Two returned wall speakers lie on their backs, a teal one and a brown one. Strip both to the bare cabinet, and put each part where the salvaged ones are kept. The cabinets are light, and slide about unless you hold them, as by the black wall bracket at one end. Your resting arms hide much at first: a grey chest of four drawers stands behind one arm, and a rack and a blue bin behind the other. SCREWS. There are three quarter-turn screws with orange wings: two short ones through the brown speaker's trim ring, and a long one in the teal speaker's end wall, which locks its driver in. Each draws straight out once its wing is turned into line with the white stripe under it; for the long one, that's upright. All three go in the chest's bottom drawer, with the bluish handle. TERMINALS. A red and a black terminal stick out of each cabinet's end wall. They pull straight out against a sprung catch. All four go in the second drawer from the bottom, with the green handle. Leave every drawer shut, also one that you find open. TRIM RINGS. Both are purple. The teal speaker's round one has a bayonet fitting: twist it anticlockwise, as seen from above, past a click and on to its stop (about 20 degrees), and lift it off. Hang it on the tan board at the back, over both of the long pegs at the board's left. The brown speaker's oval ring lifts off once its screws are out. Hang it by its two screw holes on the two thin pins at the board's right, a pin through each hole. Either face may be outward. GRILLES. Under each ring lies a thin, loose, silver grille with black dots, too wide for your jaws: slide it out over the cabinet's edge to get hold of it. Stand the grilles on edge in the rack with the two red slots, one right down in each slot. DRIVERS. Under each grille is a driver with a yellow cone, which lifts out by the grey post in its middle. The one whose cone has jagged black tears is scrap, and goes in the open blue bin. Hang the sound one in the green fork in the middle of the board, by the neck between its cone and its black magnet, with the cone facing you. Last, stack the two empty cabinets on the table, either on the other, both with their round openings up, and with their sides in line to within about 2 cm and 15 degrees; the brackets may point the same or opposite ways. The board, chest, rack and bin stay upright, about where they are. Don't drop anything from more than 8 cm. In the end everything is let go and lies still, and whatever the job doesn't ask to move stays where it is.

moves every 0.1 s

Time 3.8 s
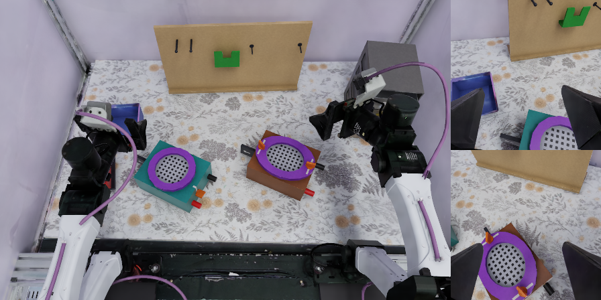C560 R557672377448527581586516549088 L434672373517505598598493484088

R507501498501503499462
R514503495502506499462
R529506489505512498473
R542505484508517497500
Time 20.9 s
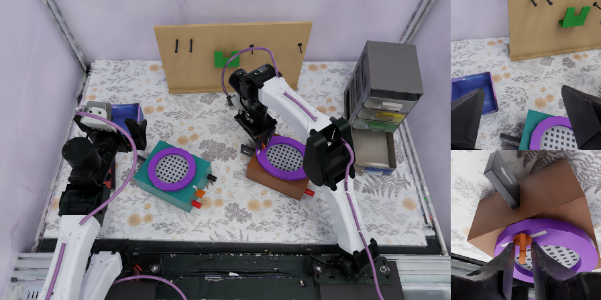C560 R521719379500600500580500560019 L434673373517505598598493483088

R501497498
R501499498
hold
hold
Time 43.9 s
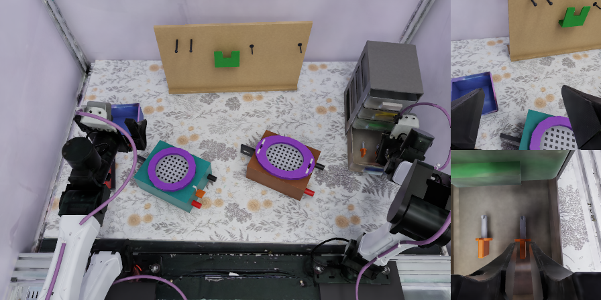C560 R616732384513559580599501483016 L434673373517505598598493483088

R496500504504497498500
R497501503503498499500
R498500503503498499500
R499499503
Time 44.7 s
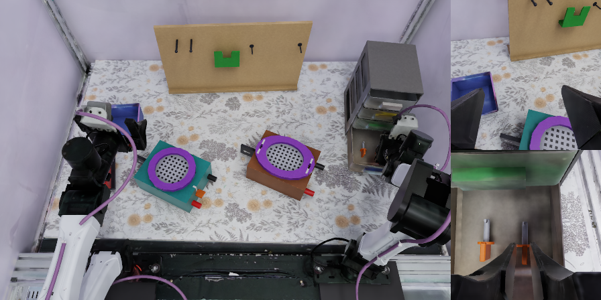C560 R616732385512555583599500486016 L434673373517505598598493483088

R499502498
R499501498
hold
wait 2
R498494495497500501500 L496508500494495497460
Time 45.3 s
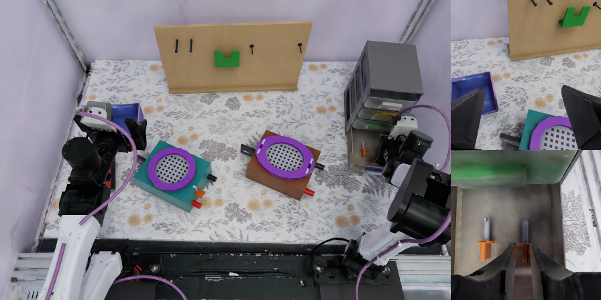C560 R616733385512556582599500486016 L434673373517505598598493484083

R496487490495500502500 L493517500487490495460
R493468487495500502500 L491528499477483490463
R492447489 L489534499469477486491
R482437495500497496511 L487539498462471483494
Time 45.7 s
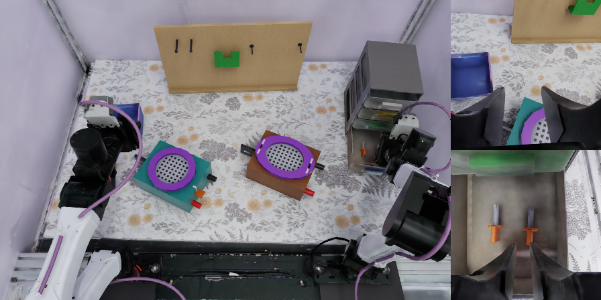C560 R613726381510559580599502487017 L434678373508523597598483496042

R470441497499495494511 L486544496458468481500
R451452495495492493509 L486547493456466481500
R441459492493492492500 L487548489455465481500
R436463488495492491500 L488547486454465481500
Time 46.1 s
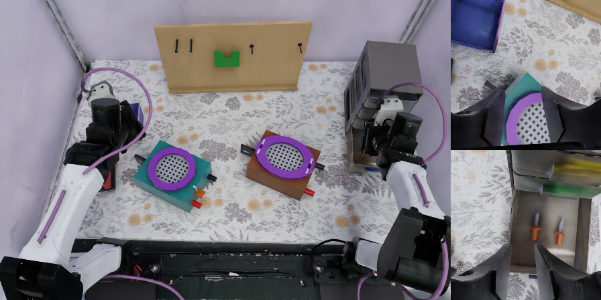C560 R595710382502559581600494502027 L432691376491561578590471533042

R437465485499493490500 L489542484455466481500
R438476477502495491500 L490540484455466481500
R440484474504496491500 L489541483454465481500
R439493470506496492500 L492538483456467481500
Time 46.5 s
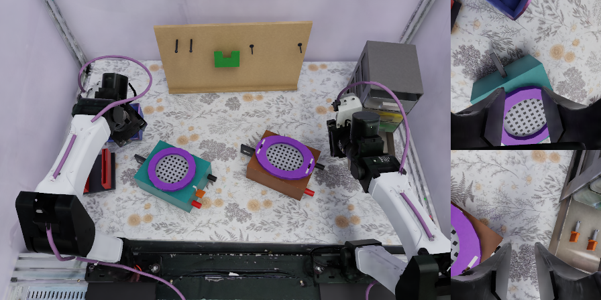C560 R568703376491556582596484521027 L429702378486589543569478569042

R439503467505497492500 L495535484458469481500
R440507467505498492500 L497533485467475485500
R440505470507498492500 L498531487474481488500
R440503472508498493500 L500527485483488493500
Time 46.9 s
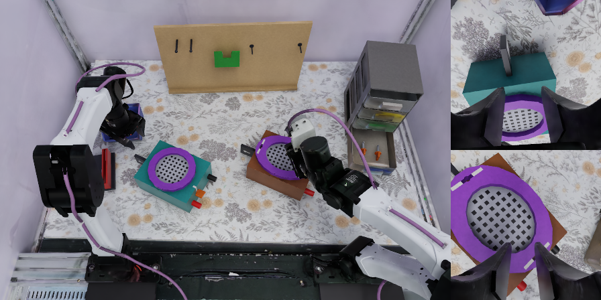C560 R542705363479554582589475539027 L428714379492599513549493587042

R439504474508498493500 L500521486488493496500
R437503476510498494500 L499511488493496498500
R434498477511498497500 L498508488494497499500
R431493478514497501500 L498507488494497499500
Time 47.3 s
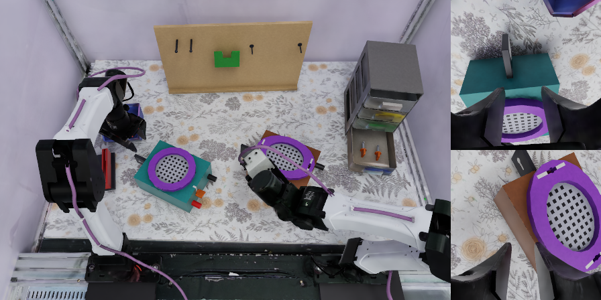C560 R520713349473555579576463553027 L428716378494599509547494588042

R430491478515497505500 L498506489494497499500
R433498475515496506500 L498506489494497499500
R434504472514496507500 L497506488494498499500
R438510470514496508500 L498506488494498500500
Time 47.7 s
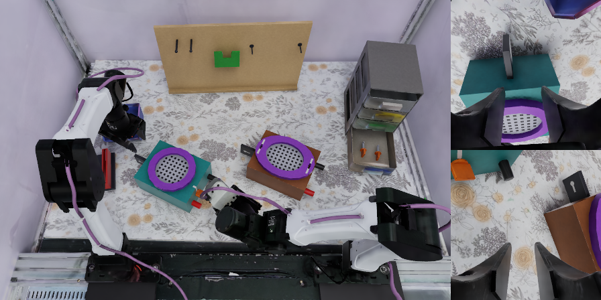C560 R499720337463550578566455560027 L428717378495600508545495589042

R441513469514496509500 L499504489495499500500
R451512473512497510500 L500502493496500500500
R459509477511498510500 L500500495
R469501486509500509500 L500500498
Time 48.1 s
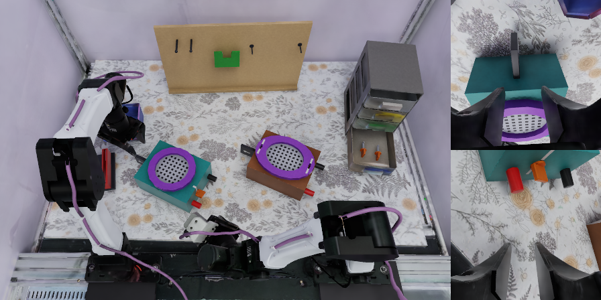C560 R486732324453544577558450564027 L428718376495600504545499589042

R476496491508502508500
R484490499507504507500 L500498501
R490486504506505507500 L500499502
R494485507505505506500 L500499502
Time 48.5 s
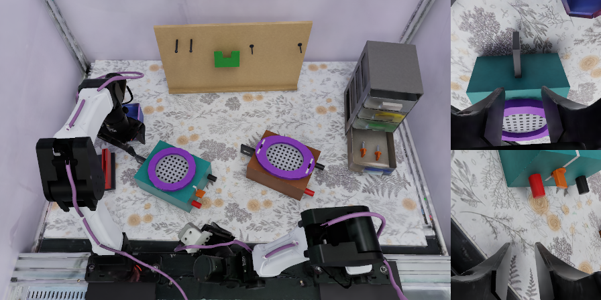C560 R482733321450541577558450564027 L428718375495600504545499589042

R496485508504506505500 L500499502
R497487507504506504500 L500499502
R498488507504506503500 L500499502
R499489506503505503500 L500499502
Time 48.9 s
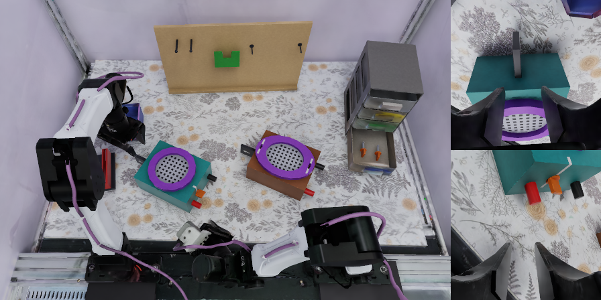C560 R481731322451537578561451562027 L428718375495600504545499589042

R501494505502504501500 L500499502
R502498503 L500499502
R501499502 L500499501
hold
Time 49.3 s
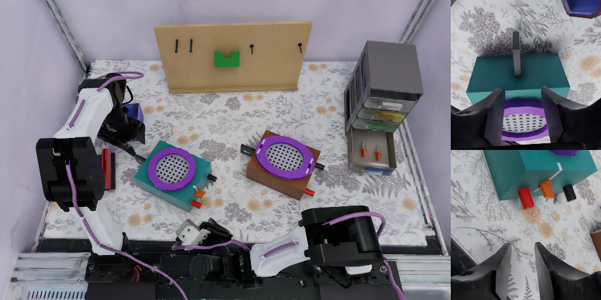C560 R481729323452535580563450559027 L428718375495600504545499589042

R501503500
R501503499
R500502499
hold
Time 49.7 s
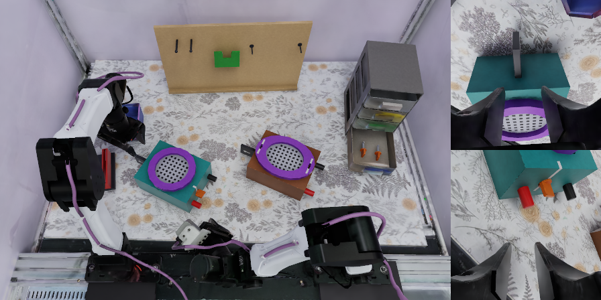C560 R481730323453536581563450559027 L428718375495600504545499589042

hold
L499507502502500500500
L498516503
L497527502
L496536499
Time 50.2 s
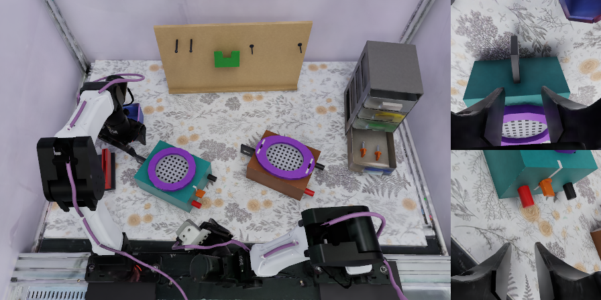C560 R481730323453536581563450559027 L428722376495600505545498589042

L496538499
L496537500
L496533500
L497529499501500500500
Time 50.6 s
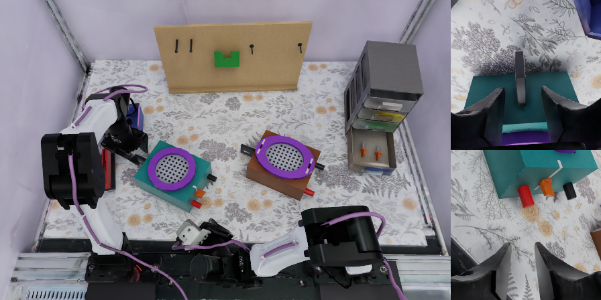C560 R481730323453536581563450559027 L427731374495600504545499589042

L497520500
L497513500
L497509500
L498507497
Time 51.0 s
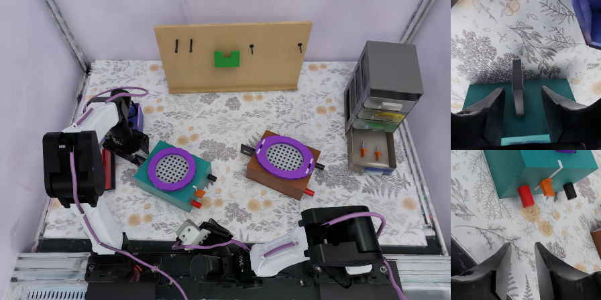C560 R481730323453536580563450559027 L427734376495600505545497589042

L498507496
L498507495
L498506496
L498504498
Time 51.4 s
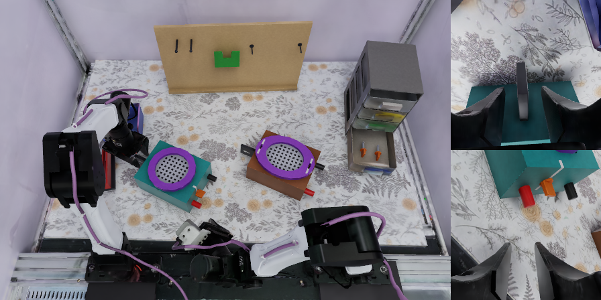C560 R481730323452536580563450560027 L427735374495600505544498590042

L499502500
hold
hold
L501500499499500500460
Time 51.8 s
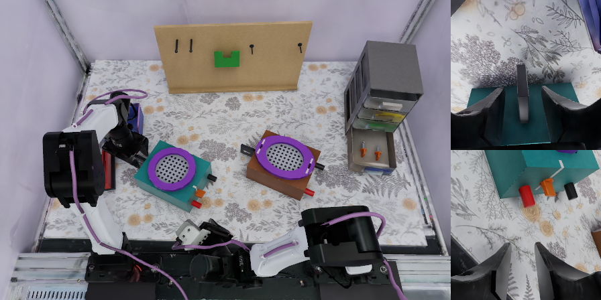C560 R481730323452536580563450560027 L426736375495600505545498589035

L501500499499500500460
L501500499499500500472
L500499499499500500492
L500499499499500500491
L500499499499500500491
L508499501500507500491
L517499502500514500491
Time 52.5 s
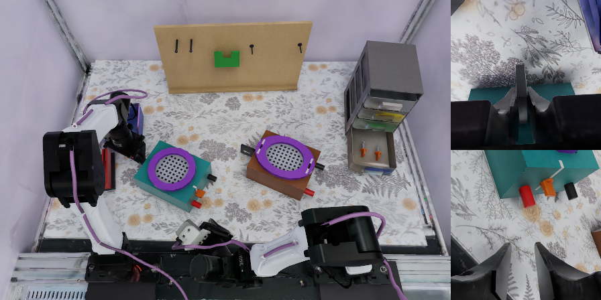C560 R481730323452536580563450560027 L427736375495600505545498589010

L530499503500524501491
L541499504500533501491
L541500503500531500491
L535500501500525499491
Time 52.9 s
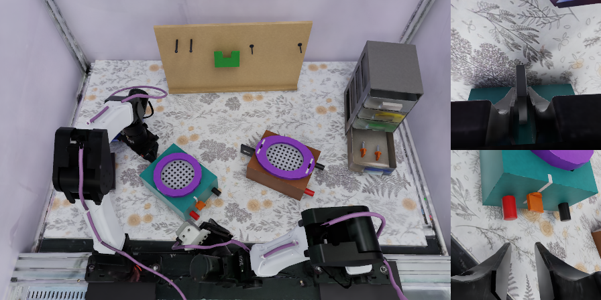C560 R481730323452536580563450560027 L436736376494600506566499575010

L520500500500515498492
L511500499499509498492
L508500499499506498491
L507500499499505498491
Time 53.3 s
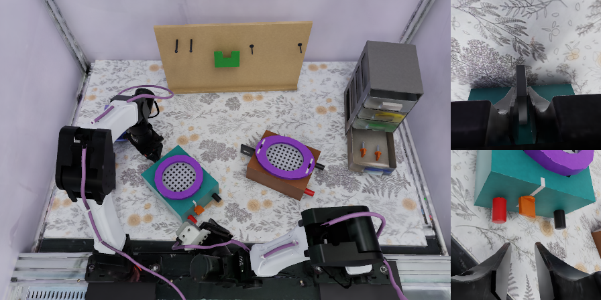C560 R481730323452536580563450560027 L438736376494600507570499571010

L507500499500504498491
L507500499500504498491
L506500499500504499491
L506500499499503499491
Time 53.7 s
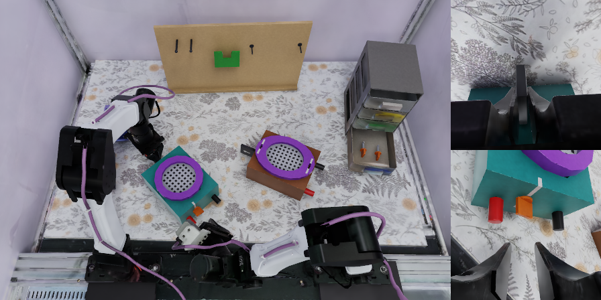C560 R481730323452536580563450560027 L439736376495600507573499569010

L504500499
L503500499
L502500499
L502500499
L502500499
L502500499
L502500499
L502500499
L502500499
L502500499
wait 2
R495501506
R490502513
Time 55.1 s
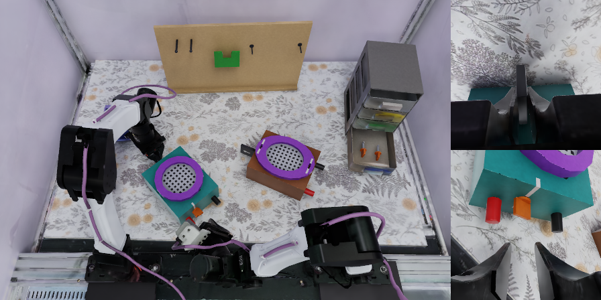C560 R481730323452536580563450560027 L439736376495600507574499568010

R485504520
R484505525500501500500
R484504522
R484502517
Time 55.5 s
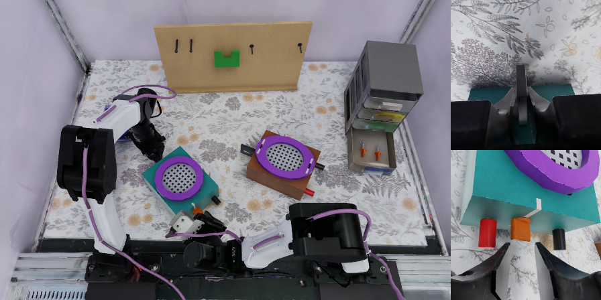C560 R477733330455536581564450558027 L440736376495600507574499568010

R488500509
R492498505
R495498502
R497498502
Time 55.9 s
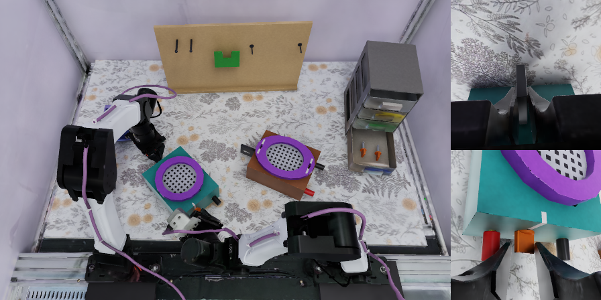C560 R475733331454536581564450559027 L440736376495600506573499568010

R498498502
R498498502
R498498502
R498498502
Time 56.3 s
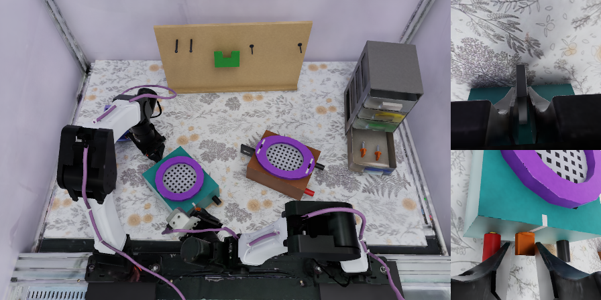C560 R474733332453536581563450559027 L440736376495600506573499568010

R499499501
hold
hold
R501500500501500500484
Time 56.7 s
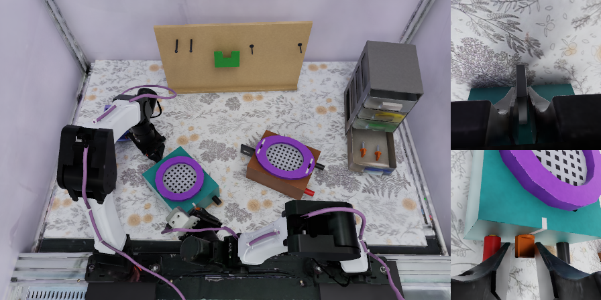C560 R474732332453536581563450559025 L440736376495600506573499568010

R501500500501500500484
R501501500500500500487
R501502499
R502502499
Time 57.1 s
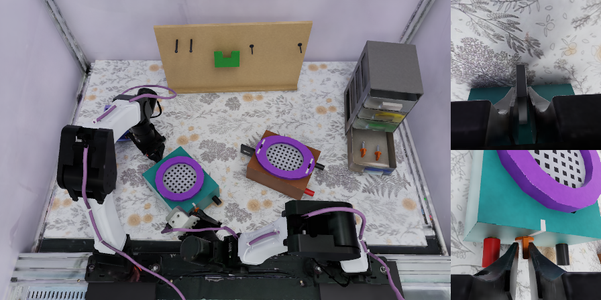C560 R474732332453536581564451559011 L440736376495600506573499568010

R502502499
R502502499
R500502498495499505500
R498503496490499510500
R498502496483499519500
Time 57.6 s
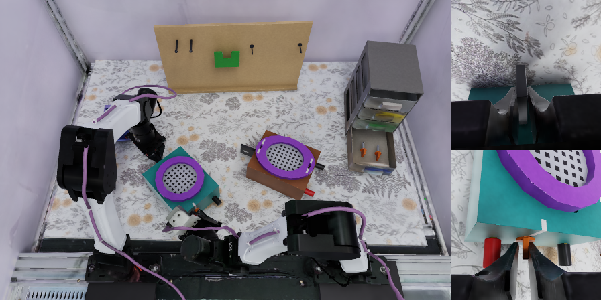C560 R474733332452536580565454560011 L440736376495600506573499568010

R497500495476498527500
R499496496475498529500
R498492497477499528500
R495487498482500525500
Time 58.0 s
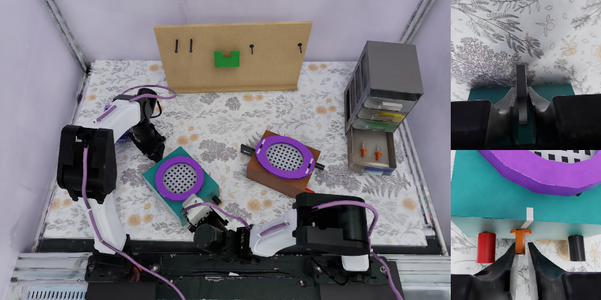C560 R476736333445543572572481567011 L440736376495600506573499568010

R494487497485500521500
R494488496490500516500
R495488497494500511500
R497488498496500508489
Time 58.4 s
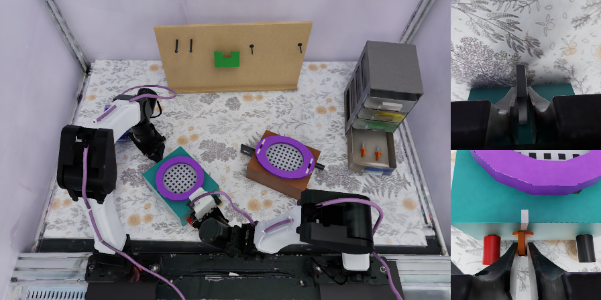C560 R475735332440543568573495568009 L440736376496600506573499568010

R498488499498500507489
R499489499498500506494
R498488499499500506495
R498489500499500505495
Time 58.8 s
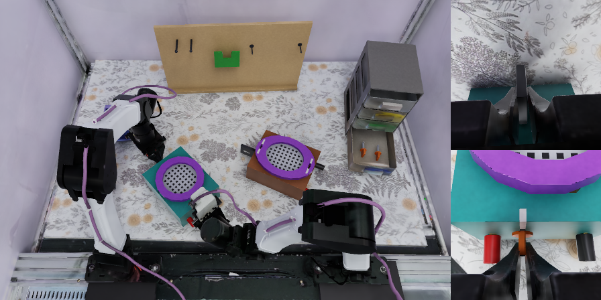C560 R475735331439543567573497568005 L440736376496600506573499568010

R497490500500500504495
R497490501500500504495
R497491501501501503495 L498499501
R496491501501501503495 L498500501
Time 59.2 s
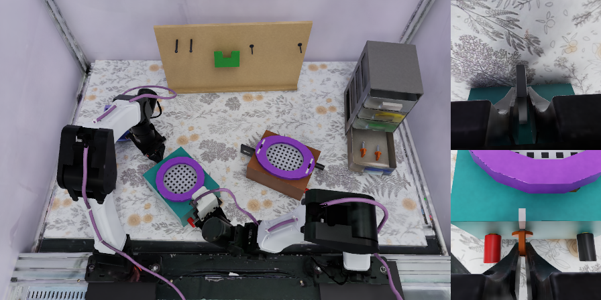C560 R476735331439544566573499568005 L440736376496600505573499568010

R496492502501501503495 L498500502
R496492502501501503495 L498499502
R496492502501501503495 L498499502
R496492502501501503495 L498499502
R496492502501501503495 L498499502
R496492502501501503495 L498499502
R496493502501501503495 L498500502
R496493502501501503495 L498500502
R496493502501501503495 L498499501
R496493502501501503495 L498500501
R496493502 L498499501
R496493502 L498499500
R496493502 L498500500
R496493502 L498500501
R496493502
R500493498
R503494495501501502495
R509494490501502502495
R516496486
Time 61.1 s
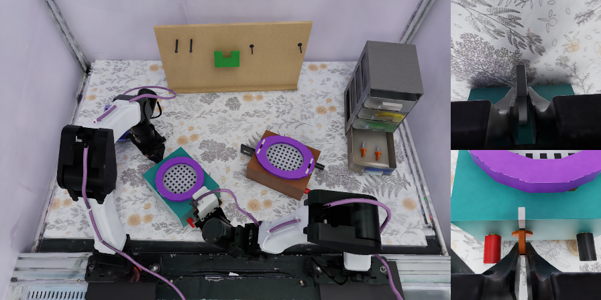C560 R476733330439542567574500568006 L440736375497600504573500568010

R525500478
R533506473 L499500506503500501491
R539513468500501496495 L497500510505500502492
R542519466500501493495 L495500513506500503491
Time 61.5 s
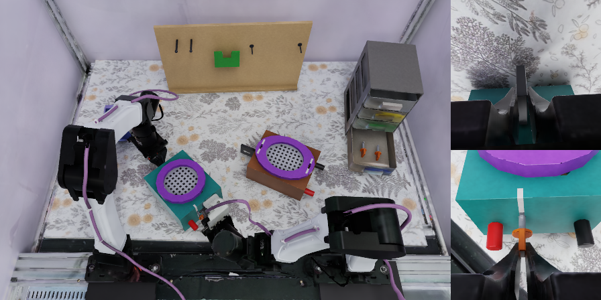C560 R480727323437536569575505566006 L442736372499600500574501567010

R543523466499500492495 L493500514507500503491
R545526465499500490495 L494499514506500502492
R543531467498497487495 L494499514507499502491
R540534470499496485495 L495498514506499502491
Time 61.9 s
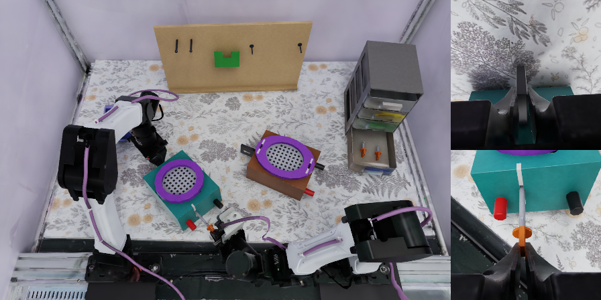C560 R486722315436530571576512564006 L442736372497600501575501566010

R534539479499495482495 L496498512505498502491
R529544483499494480495 L498497509504498500492
R528546485499493479495 L497497511505499501491
R527547486500492478495 L497497511505499501491
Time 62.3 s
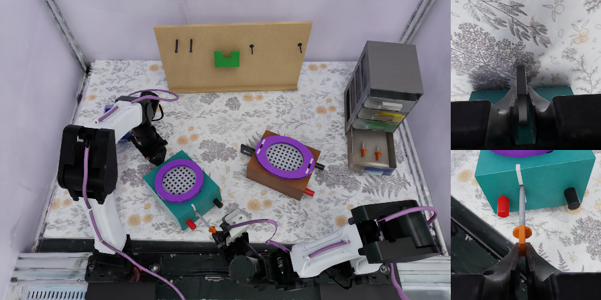C560 R487721314437529572577515562006 L442736372497600501575501566010

R527547486500492478495 L497497511505499501491
R527547486500492477495 L497497511505499501491
R527547487500492477495 L497497511505499501491
R527547487500492477495 L497497511505499501491
